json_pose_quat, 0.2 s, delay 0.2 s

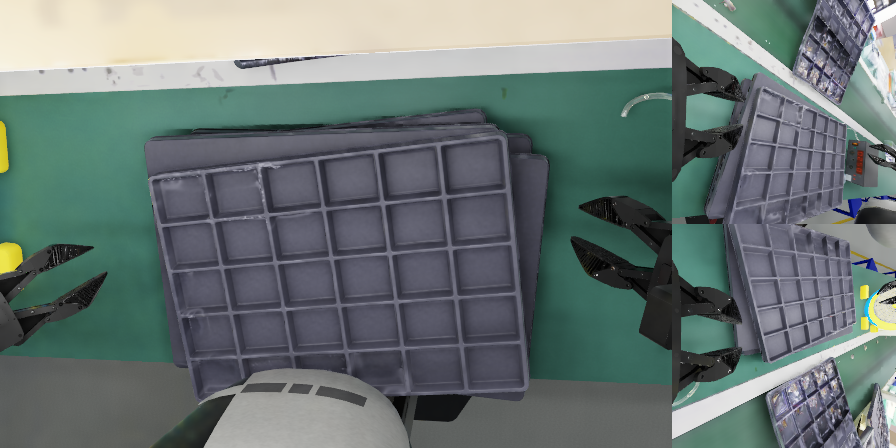R 225 -314 180, 16 64 -75, 98 -19 5, 34. L 173 311 178, 28 -66 -70, -94 -34 -6, 34. Camera 453 -205 989, -26 21 -94, -6 -98 -20
{"right": {"position": [0.225, -0.314, 0.180], "rotation": [0.207, -0.716, -0.602, -0.285], "gripper": 0.034}, "left": {"position": [0.173, 0.311, 0.178], "rotation": [0.199, 0.746, -0.541, 0.333], "gripper": 0.034}}

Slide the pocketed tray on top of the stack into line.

{"right": {"position": [0.186, -0.314, 0.168], "rotation": [0.227, -0.677, -0.655, -0.248], "gripper": 0.033}, "left": {"position": [0.128, 0.310, 0.168], "rotation": [0.211, 0.725, -0.590, 0.286], "gripper": 0.033}}
